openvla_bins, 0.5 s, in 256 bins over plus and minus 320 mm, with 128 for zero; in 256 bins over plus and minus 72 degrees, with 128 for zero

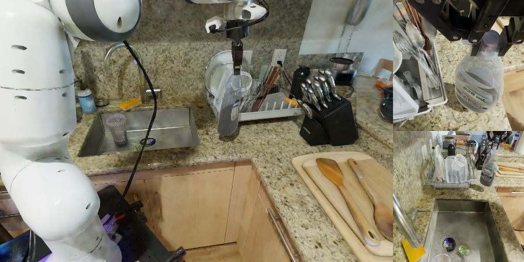R 147 -222 780, 9 82 57, -8 57 -82, 31. Camera 739, 0 -82 -57

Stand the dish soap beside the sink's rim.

109 135 144 128 105 112 0
